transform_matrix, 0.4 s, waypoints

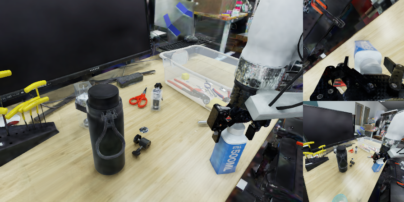R 315 124 101, 1 0 -100, 73 68 1, 88. Camera 293 561 454, 44 -71 -55, -84 -55 5
matrix: -0.684 0.729 0.015 0.315 0.729 0.684 0.001 0.124 -0.009 0.011 -1.000 0.101; gripper: 0.088

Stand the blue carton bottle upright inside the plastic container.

matrix: -0.685 0.728 0.006 0.315 0.728 0.685 -0.001 0.124 -0.005 0.004 -1.000 0.100
